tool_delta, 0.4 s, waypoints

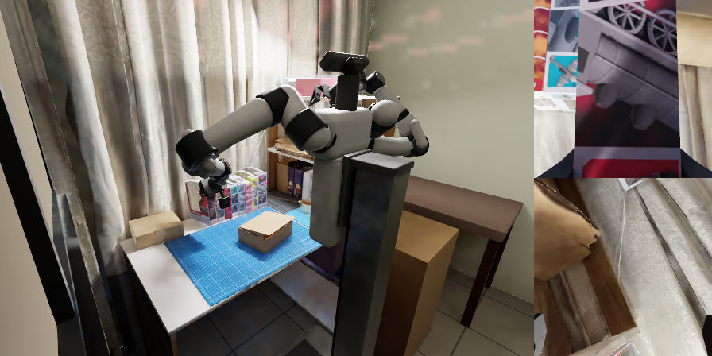R 221 96 1138, -52 62 59, -85 -40 -34, 89. L -262 438 1019, -57 65 50, -66 0 -75, 38. Camera 679, 0 34 94, 100 0 0

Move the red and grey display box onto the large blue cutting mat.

L534531476492499493496
